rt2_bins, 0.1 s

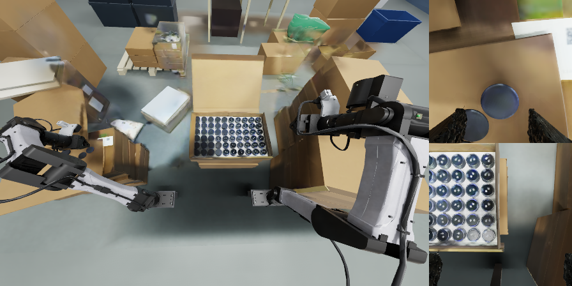R 273 -353 334, 43 3 -90, -1 -100 -4, 94. L 279 705 119, 12 11 -99, 10 -99 -10, 49. Camera 57 -1 752, 34 -1 -94, -2 -100 1

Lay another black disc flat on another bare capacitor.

0 128 128 128 128 128 128 0 128 128 127 127 129 127 119
